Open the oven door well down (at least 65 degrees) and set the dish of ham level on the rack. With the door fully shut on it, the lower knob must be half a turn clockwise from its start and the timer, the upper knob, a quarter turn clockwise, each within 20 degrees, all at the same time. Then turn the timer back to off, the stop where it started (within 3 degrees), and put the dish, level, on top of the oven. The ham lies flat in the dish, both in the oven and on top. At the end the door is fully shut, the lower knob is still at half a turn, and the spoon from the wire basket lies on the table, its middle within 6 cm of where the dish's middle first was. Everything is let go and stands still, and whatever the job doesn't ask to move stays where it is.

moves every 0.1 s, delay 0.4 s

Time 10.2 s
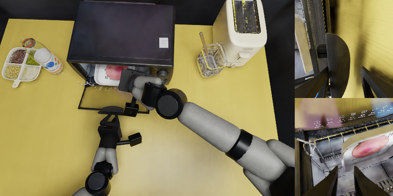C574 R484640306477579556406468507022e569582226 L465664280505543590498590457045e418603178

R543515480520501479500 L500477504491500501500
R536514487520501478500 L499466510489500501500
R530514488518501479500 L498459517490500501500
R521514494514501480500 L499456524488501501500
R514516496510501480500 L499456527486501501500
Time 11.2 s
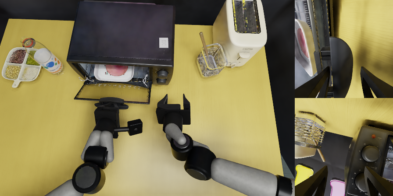C574 R519648292518545587404528505053e584580216 L467647285505574567497567426044e411590191

R487509505499500485500e468495519 L500478539490500501500
R486507506499500485500 L500485530495499500500
R485505508500501486500 L500489522
R486507505500501486500 L500494516
R487507505500501487500e466499510 L500496514499500500500
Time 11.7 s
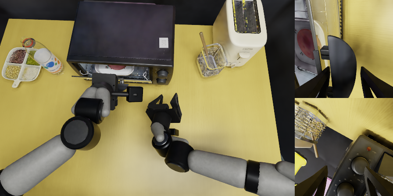C574 R513653296529538588417555504053e569580225 L467636301502591541495541409044e413581209

R491506501499501493500e477497507 L500497509
R494501498 L500497505
R499498499 L499498503
R503500498 L499498503
R503501498 L500498503
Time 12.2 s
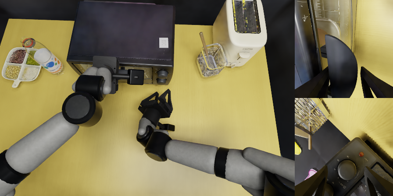C574 R508656299536533587429570503053e558581230 L467634306502592539495539408044e416580214

R502501498 L500498503
R502501498 L499498503
R502501499 L499498503
L499498503
L499498503
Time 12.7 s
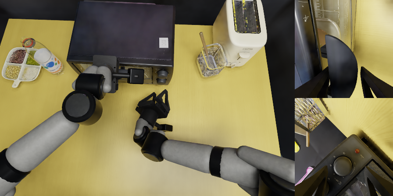C574 R507656299536532587429570503053e556580230 L467634306502592539495539408044e417580215

L499498503
L500498503
L499498503
R501498511 L500498502
R503496522 L499498500
R502496527 L499498500
R498495525 L499498500
R494498513e488492505 L499497501
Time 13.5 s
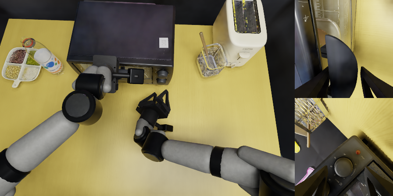C574 R508656299537532587429571504053e556580231 L467634306502592539495539408044e417580215

R495498505e492493504 L499498501
R495498502500498500473 L498498501
R495499501500499500473 L498498501
R497499500500499500485 L498498501
R500498501501500499493 L498499501
